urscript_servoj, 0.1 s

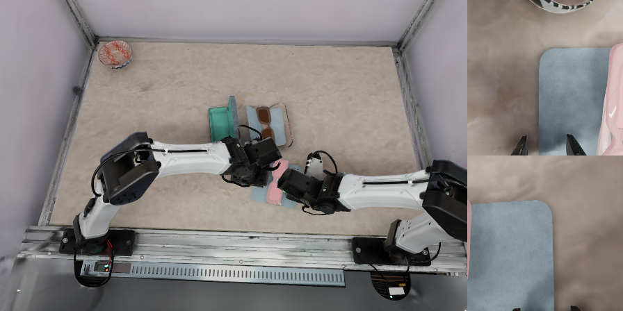R joints 66 90 38 -21 22 77, 176 -163 18, 46 10 -88, -20 -96 -21, 29. L joints -66 126 90 -37 -3 -56, 203 -37 19, 17 -25 -95, -20 -96 22, 29. Camera -149 7 932, 42 3 -91, 3 -100 -1
servoj([1.1549, 1.5732, 0.6670, -0.3596, 0.3919, 1.3410]) # right
rq_move(176) # right
servoj([-1.1531, 2.1956, 1.5738, -0.6419, -0.0554, -0.9692]) # left
rq_move(176) # left

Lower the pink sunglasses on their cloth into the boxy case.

servoj([1.1530, 1.5743, 0.6663, -0.3615, 0.3848, 1.3422]) # right
rq_move(255) # right
servoj([-1.1522, 2.1929, 1.5696, -0.6405, -0.0561, -0.9692]) # left
rq_move(255) # left
